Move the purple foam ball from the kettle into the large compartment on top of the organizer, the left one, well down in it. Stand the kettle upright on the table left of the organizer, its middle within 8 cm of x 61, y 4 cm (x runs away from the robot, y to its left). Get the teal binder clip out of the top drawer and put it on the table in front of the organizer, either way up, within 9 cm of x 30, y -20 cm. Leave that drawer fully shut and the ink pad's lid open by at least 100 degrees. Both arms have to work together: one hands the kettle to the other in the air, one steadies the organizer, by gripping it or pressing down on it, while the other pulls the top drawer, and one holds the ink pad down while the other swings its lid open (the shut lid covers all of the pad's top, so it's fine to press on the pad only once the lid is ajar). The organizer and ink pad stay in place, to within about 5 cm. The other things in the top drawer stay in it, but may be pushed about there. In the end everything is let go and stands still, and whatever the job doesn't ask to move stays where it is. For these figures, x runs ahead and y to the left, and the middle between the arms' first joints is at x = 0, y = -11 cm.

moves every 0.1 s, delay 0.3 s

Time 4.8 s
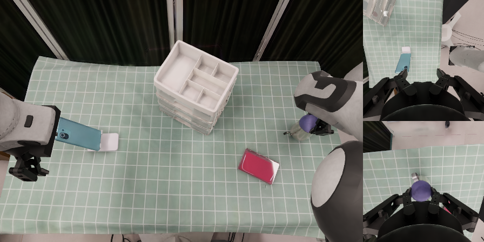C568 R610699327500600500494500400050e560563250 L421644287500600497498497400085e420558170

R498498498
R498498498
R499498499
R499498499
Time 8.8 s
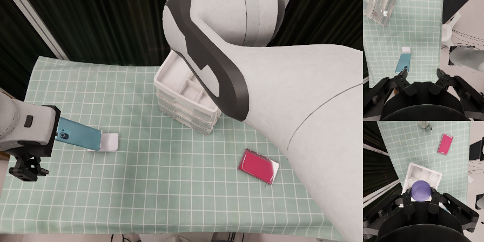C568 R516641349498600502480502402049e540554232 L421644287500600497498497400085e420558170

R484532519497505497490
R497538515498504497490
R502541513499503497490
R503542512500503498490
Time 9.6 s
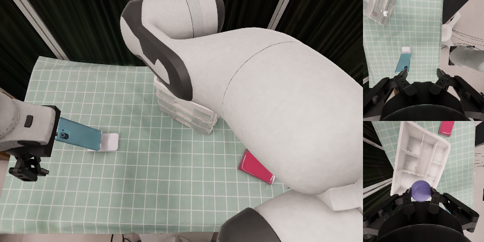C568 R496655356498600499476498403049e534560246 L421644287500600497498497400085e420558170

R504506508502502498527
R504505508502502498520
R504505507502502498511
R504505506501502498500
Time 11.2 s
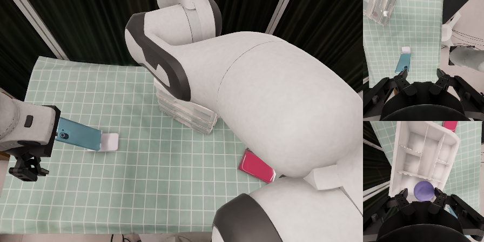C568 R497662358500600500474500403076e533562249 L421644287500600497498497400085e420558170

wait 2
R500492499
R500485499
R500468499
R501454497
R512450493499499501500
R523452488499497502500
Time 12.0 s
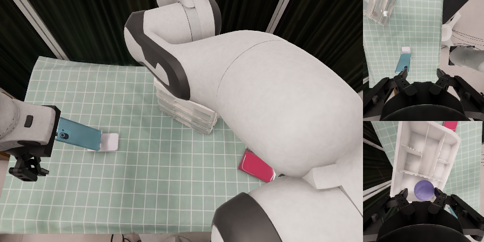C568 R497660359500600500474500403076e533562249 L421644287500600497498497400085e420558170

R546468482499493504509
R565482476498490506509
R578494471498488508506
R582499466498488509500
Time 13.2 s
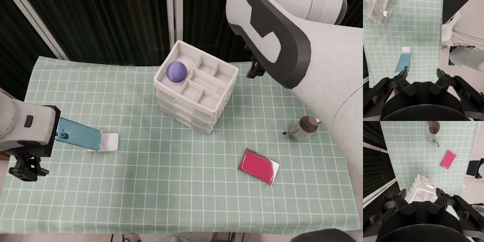C568 R548645350489599497496497400085e547554235 L421644287500600497498497400085e420558170

R568498470500486511500
R568497473501486511500
R568497477501486512500
R570498481501487512500
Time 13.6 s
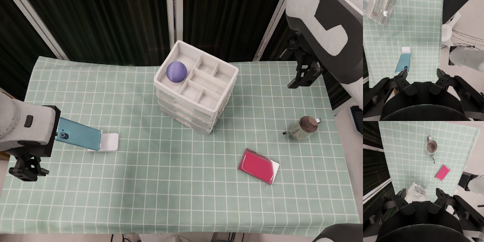C568 R573645342483598495508496400085e551554234 L421644287500600497498497400085e420558170

R567504484500487511500
R564508487500487511500
R553521491500489510500
R543531495501490509500
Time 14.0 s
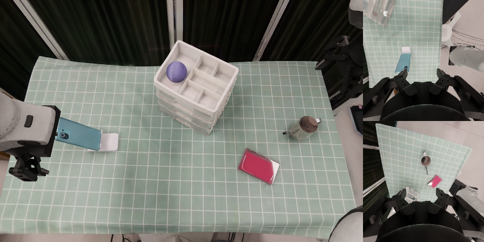C568 R593644335477597493519497402085e556555234 L421644287500600497498497400085e420558170

R528547498501492508500
R516559500501494507500
R507569503502496505500
R503576505503497504500
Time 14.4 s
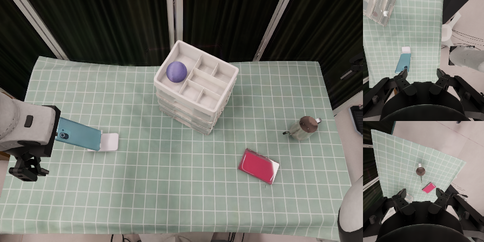C568 R614651329472595489529497404085e563560242 L421644287500600497498497400085e420558170

R499571503504498503500
R497563501504499503500
R497544500504500503500
R497529501505500503500
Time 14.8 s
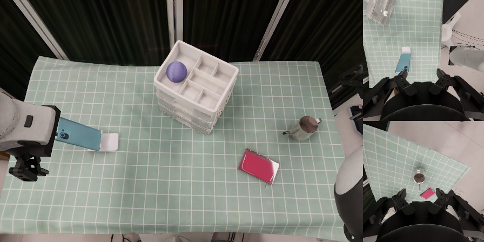C568 R617670329470594485533496406085e567566250 L421644287500600497498497400085e420558170

R497514501505500503500
R497505501505500503500
R497501501505500503500
R497500501505500503500
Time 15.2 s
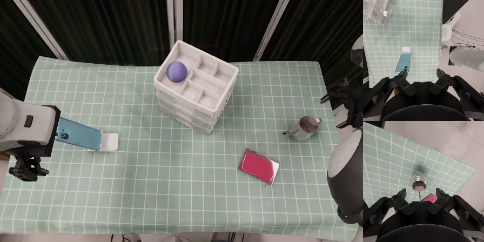C568 R617685329470594484533495406085e569570256 L421644287500600497498497400085e420558170

R497500501505500503500
R497500501505500503500
R497500499504500503500
R497500498503500502500
R497499497
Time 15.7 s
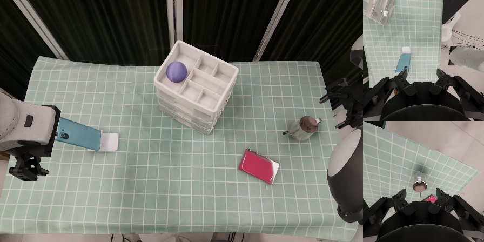C568 R617686330469594485533496406085e570570256 L421644287500600497498497400085e420558170

R497498498
R497497499
R498498500
hold
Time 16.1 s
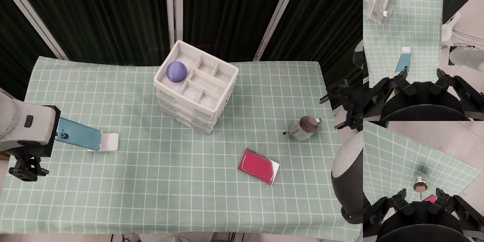C568 R617686330467594488533500406085e571570255 L421644287500600497498497400085e420558170

hold
hold
hold
hold
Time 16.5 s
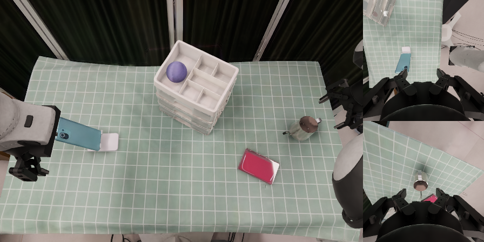C568 R616685329467594489533500406085e570569254 L421644287500600497498497400085e420558170

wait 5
R506507503500499500466
R510514506500498500466
R518526511500496500469
R525535516499495500479
R523538516499495500489
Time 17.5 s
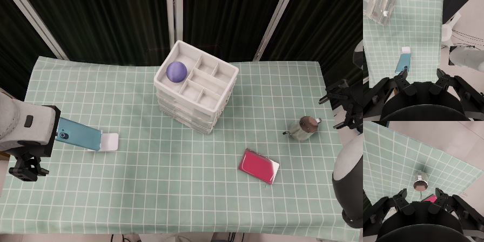C568 R616686329467594489533500406077e570570255 L421644287500600497498497400085e420558170

R517538514500496500500
R508535510
R500531507
R497524506
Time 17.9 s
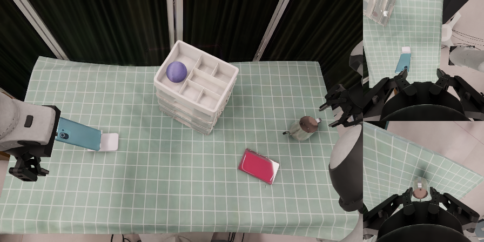C568 R621694331469594487536499407051e573575259 L421644287500600497498497400085e420558170

R497520505
R498512504
R500507503
R501503503501499501460
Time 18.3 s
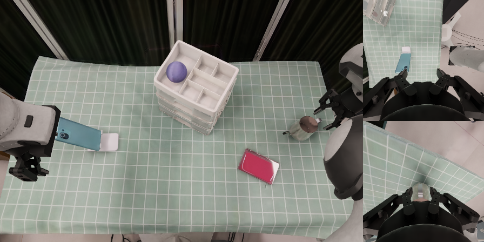C568 R621703332469594486538499407051e575580263 L421644287500600497498497400085e420558170

R501501503501499501460
R501501503501499501460
R501501503501499501462
R501501503501500501472
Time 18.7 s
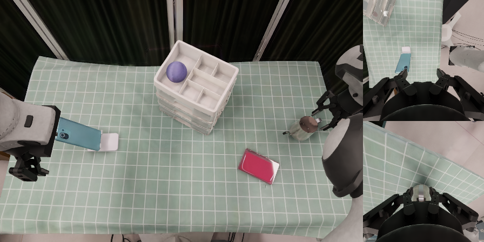C568 R621706332469594486538499407043e575581264 L421644287500600497498497400085e420558170

R501501502501500501482
R501501502500500501488
R501501502500500501488
R501501502500500500488
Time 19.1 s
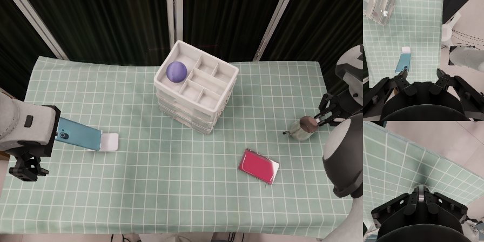C568 R621706332469594487538499408012e575581264 L421644287500600497498497400085e420558170

hold
hold
hold
hold
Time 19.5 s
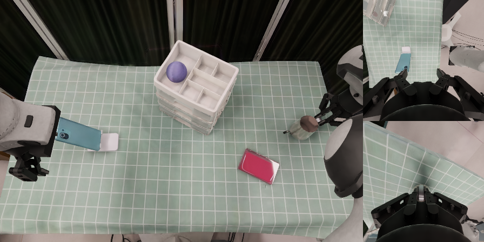C568 R621706333469594487538500408012e576581264 L421644287500600497498497400085e420558170

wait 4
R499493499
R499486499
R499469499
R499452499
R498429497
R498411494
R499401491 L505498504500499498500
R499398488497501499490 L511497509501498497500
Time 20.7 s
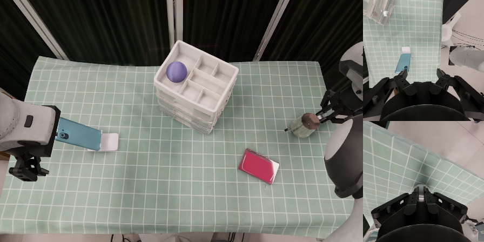C568 R621703334468594488539501408012e576581263 L421644287500600497498497400085e420558170

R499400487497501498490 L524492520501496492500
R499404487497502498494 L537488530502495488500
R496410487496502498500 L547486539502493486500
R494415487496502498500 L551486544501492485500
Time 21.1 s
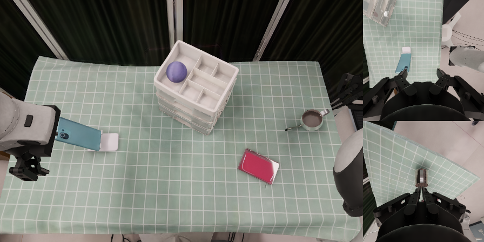C568 R621676336467594489540503408004e573572256 L422643287501600498499498400085e419558171

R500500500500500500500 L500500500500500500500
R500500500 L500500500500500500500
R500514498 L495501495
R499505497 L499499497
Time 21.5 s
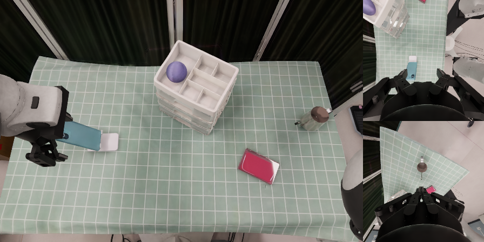C568 R620651336467594490540504408001e570567250 L433639295513599502503502400085e418556174

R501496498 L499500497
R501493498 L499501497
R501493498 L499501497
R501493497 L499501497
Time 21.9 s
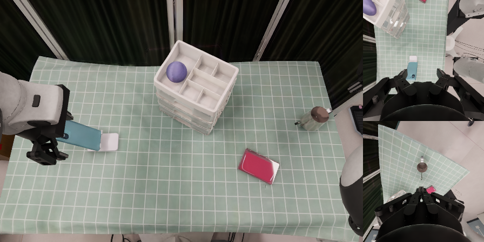C568 R620654337466593488540503409001e571568252 L432639295512599503503502400085e418556175

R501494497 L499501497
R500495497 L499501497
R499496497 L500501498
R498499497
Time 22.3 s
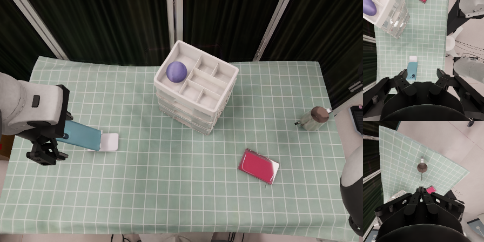C568 R620654337466593489540504408001e571568251 L432639295512599503503502400085e418556175

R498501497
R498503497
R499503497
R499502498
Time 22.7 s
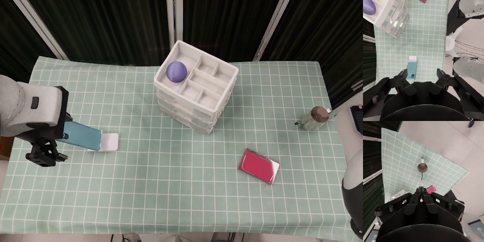C568 R620652337466594490540505408001e571567250 L432640294513599502503502400085e418556174

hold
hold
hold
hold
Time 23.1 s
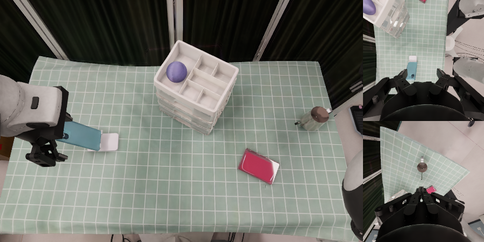C568 R620653336466593490540504408001e570566250 L432640294513599503503502400085e418556174

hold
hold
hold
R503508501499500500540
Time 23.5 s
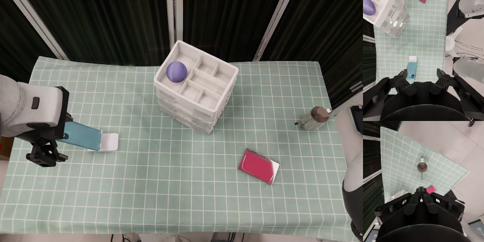C568 R620653336466594490540505408001e570566250 L432640294513599502503502400085e418556174

R504515502499500499540
R508534504498500499540
R512550506498501499540
R515563508497501499540
R517570509497500499540
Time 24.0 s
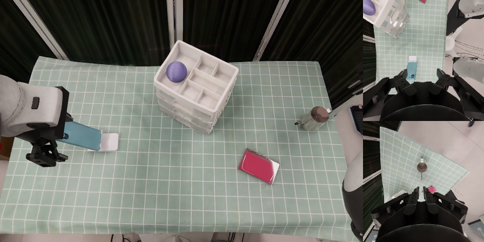C568 R620653336466594490540504408013e570566250 L432640294513599502503502400085e418556174

R517567510497500499540
R517562510498500500534
R515546509499499500525
R513532510500499500516
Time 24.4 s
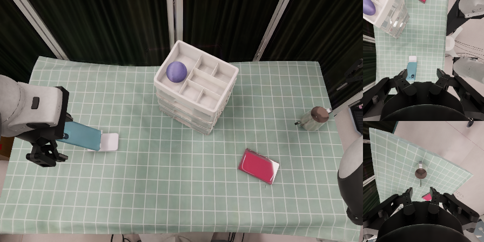C568 R623670337468594488538501407055e573571255 L432640294513599502503502400085e418556174

R511517510500499501507
R509507510
R507503509
R506502508
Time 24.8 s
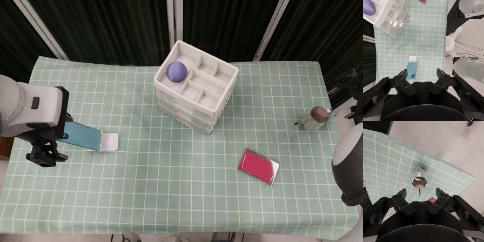C568 R625685337469594486537498407085e575577260 L432640294513599502503502400085e418556174

R505502507
R505503506
R504503505
R502502503
